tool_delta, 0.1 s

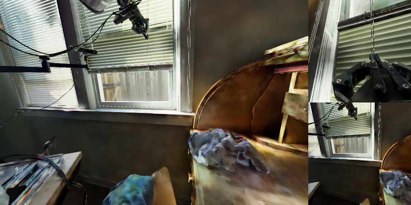R -32 -273 742, 45 66 60, -80 0 60, 5. Camera 316, -1 20 98, 100 6 0

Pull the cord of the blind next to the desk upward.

R493459524505501505495
